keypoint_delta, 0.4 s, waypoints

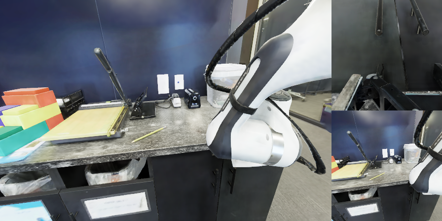R 223 397 454, -4 89 46, -100 -1 -7, 76. Camera 329, -2 37 93, 100 6 0

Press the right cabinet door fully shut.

R503501491495500501505503498
